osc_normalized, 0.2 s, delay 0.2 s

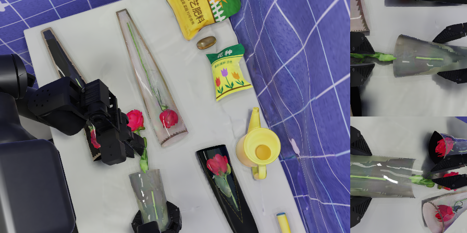R 210 -100 26, 1 62 -79, 100 0 1, 72. L 209 68 54, 20 -36 -91, -97 6 -23, 18. Camera 281 -66 1106, 6 18 -98, 95 -31 0

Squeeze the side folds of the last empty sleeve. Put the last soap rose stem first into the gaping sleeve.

[0.000, 0.000, 0.000, 0.000, 0.000, 0.000, -0.15, 0.064, 0.276, 0.117, -0.083, 0.080, -0.032, 0.67]
